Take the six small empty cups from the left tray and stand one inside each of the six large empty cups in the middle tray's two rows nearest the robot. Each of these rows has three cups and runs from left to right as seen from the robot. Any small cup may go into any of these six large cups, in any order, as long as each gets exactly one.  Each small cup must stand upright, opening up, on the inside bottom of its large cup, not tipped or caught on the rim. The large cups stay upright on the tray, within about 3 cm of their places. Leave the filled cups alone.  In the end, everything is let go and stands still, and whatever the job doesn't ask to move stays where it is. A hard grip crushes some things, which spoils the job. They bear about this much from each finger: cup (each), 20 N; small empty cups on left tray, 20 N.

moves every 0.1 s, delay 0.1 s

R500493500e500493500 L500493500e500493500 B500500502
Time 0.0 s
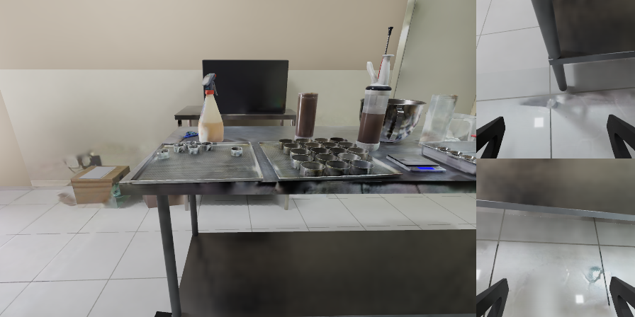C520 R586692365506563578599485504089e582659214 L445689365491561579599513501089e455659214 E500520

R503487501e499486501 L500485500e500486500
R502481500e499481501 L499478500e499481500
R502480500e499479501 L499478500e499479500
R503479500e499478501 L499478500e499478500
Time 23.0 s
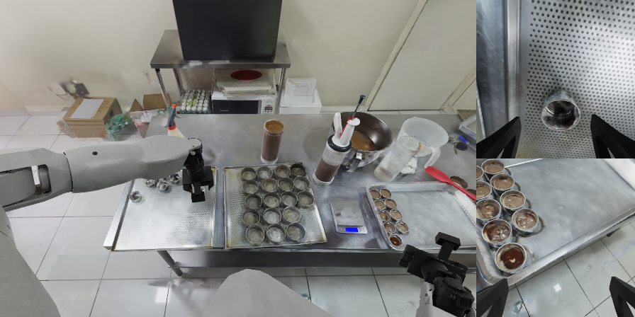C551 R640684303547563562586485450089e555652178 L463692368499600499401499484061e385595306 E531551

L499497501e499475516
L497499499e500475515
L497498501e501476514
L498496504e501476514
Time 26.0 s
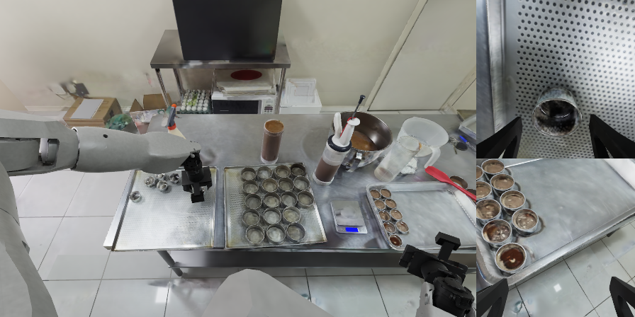C551 R640684303547563562586485450089e555652178 L462700369501600500402501483056e389582317 E531551

L499501499500500500495
L498501499500500501495
L498501498500500501495
L499500498499500500495
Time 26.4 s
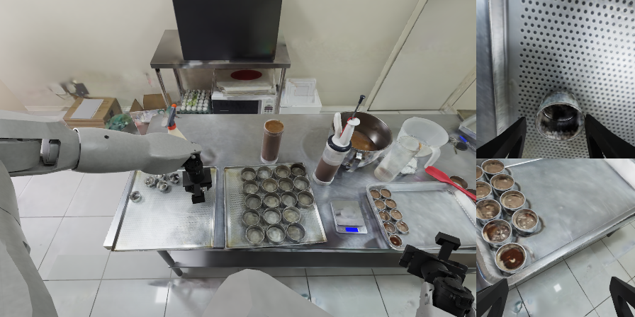C551 R640684303547563562586485450089e555652178 L462701369501600500402501483049e389583317 E531551

L499500499499500500495
L499500500500501500495
L500499499500501500495
L500498499500500500495
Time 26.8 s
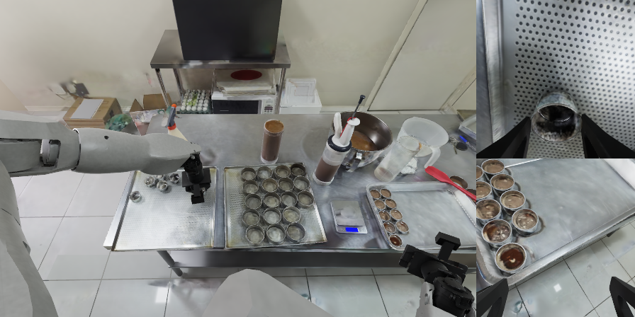C551 R640684303547563562586485450089e555652178 L461701369501600500402501483042e389583317 E531551

L501498499500500500495
L500499500500500500495
L500499500500500500495
L500499500500500500495
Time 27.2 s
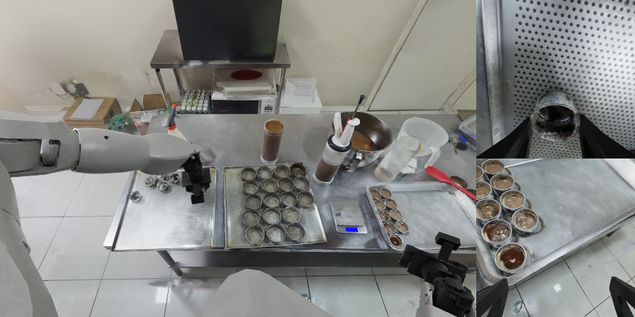C551 R640684303547563562586485450089e555652178 L461701369501600500402501483040e389583317 E531551

L500494500500500500508
L500490500
L499482501
L500476501
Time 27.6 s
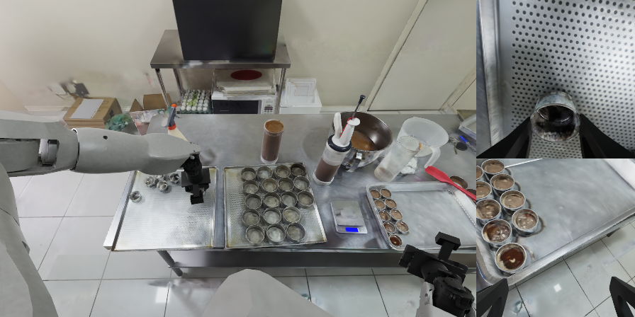C551 R640684303547563562586485450089e555652178 L460700368499600499402499483040e388582317 E531551

L506473501
L512471502
L526476497
L537481493
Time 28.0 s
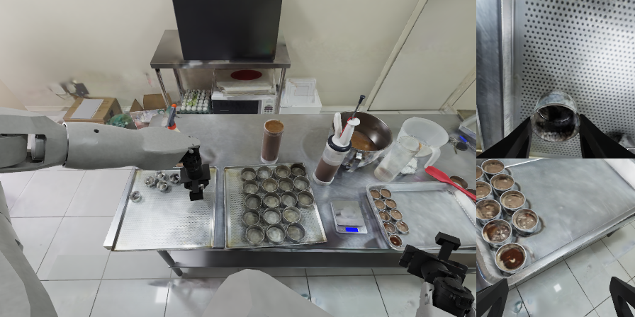C551 R640684303547563562586485450089e555652178 L463691367499600500402498482040e388580317 E531551

L553488487
L566492483
L571494481
L570495482
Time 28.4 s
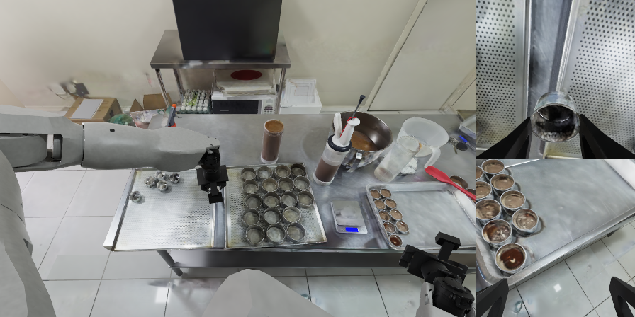C551 R640684303547563562586485450089e555652178 L483688361498600500402498482040e396585321 E531551

L568496483
L567496483
L568496482
L568496483
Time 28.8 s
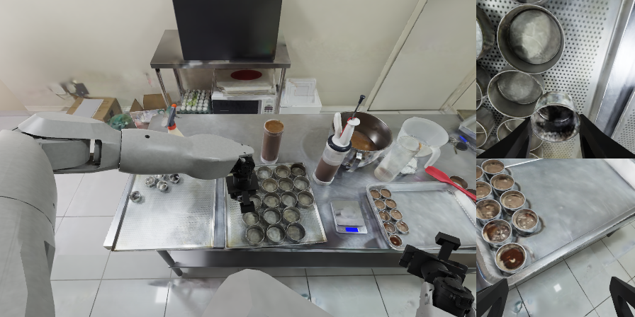C551 R640684303547563562586485450089e555652178 L508688352499600499401499483040e411593326 E531551

L567496484
L568495483
L562495485
L555496486
